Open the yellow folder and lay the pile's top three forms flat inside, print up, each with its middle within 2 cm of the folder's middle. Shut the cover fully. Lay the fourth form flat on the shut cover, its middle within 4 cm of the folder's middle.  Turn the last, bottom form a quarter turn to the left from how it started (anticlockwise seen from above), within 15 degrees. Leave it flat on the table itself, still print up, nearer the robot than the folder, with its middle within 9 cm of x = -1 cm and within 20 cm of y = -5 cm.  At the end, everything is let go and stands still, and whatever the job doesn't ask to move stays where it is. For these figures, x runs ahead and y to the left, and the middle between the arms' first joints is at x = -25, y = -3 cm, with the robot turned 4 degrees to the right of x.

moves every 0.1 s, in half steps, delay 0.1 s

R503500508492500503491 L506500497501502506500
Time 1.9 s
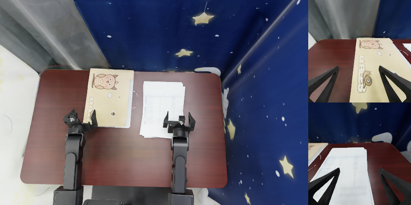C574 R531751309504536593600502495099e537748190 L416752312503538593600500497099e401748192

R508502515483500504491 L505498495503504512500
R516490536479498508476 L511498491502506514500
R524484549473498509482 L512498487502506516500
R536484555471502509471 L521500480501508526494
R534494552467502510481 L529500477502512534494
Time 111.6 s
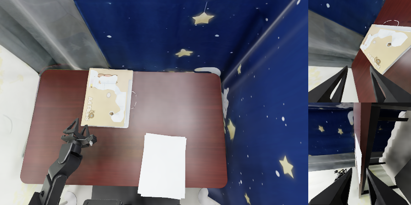C574 R530767202486515598501599485036e555698122 L421727293507535593545582466055e374737190

L458478501499496494500
L466480500501496494500
L478488499
L482490498500498498500
L484492498498498496500
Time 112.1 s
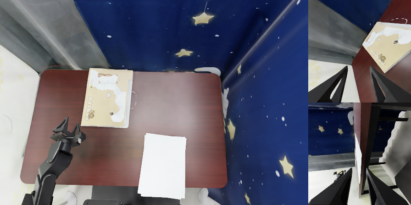C574 R530767202486515598501599485036e555698122 L414723293506536593552578466055e370735189

L478490497
L482490498498498498500e480486500
L482490498498498498500
L482490500500498498500
L486492500
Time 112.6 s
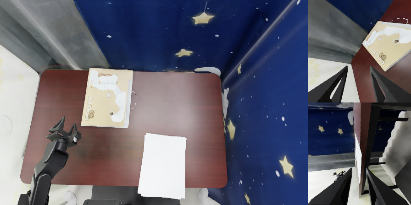C574 R530767202486515598501599485036e555698122 L411722293506538592555576465055e368733189

L490496499
L494498497
L496498498
L496498498
L496498498
L496498498
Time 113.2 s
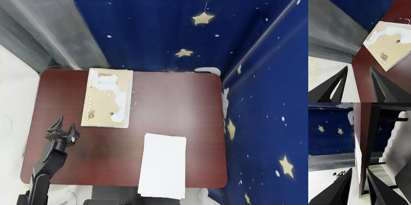C574 R530767202486515598501599485036e555698122 L409721294506537593555576466055e367733189

hold
hold
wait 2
R499500508
R502502514
R502498520
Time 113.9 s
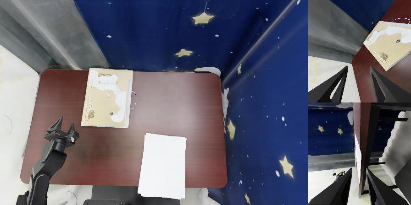C574 R530768202487515598501599485036e555698122 L409721293506537593555576466055e367732188

R501494526
R501492526
R500488530506498501500
R500488530506498501500
R498488530506498501500
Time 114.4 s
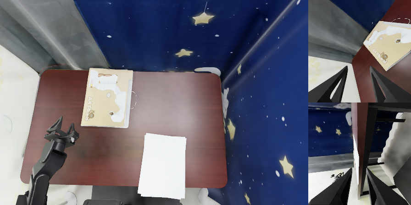C574 R531769204487517598502599483036e556699123 L409721293506537593555576466055e367732188

R497488524
R498488518
R498488514506500501495
R498490514504500500495
R498490514504500500490
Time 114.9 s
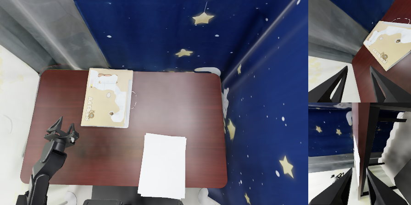C574 R531769206487517598502599483033e556700124 L409721293506537593555576466055e367732188

R496490514504498500490
R499490512504500500490
R499494508502500500490
R500498504502500500490
R500500502500500500492
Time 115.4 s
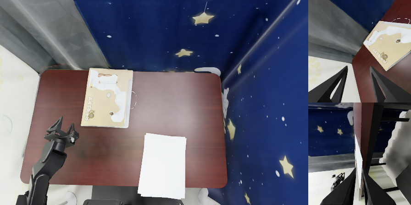C574 R531767208487515598501599485014e556700124 L409721293506537593555576466055e367732188

R500502500500500500494
R500500498500500500495
hold
hold
hold
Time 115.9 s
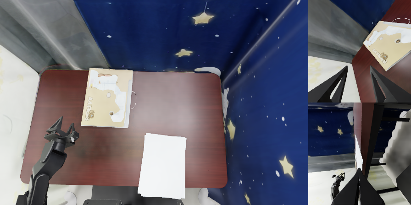C574 R531767208487515598501599486000e556700124 L409721293506537593555576466055e367732188

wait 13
R500500498500500500530
R500502498500500500530
R500502500500500500522
hold
hold
hold
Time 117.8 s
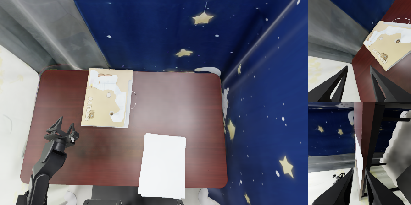C574 R531767208487514598501599486029e556700124 L409721293506537593555576466055e367732188

hold
R500500504
R501500508
R499500508
R501498506
R501498506
R501498506
R501498506
R501498506
R499498506
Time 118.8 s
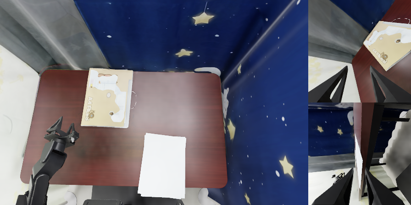C574 R531767208487515598501599486029e556700124 L409721293506537593555576466055e367732188

R500498504
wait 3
R500500504
R500500504500500500495
R500498502500498500495
R500498502500498500490
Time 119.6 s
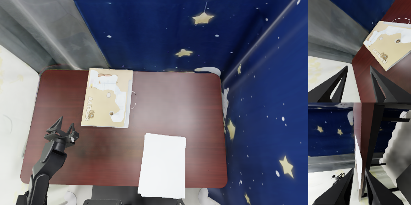C574 R531768209487515598502599485027e556701124 L409721293506537593555576466055e367732188

R500498500500500500490
R498498500500500500490
R498498500500500500492
R498498500500500500493
R498500498500500500495
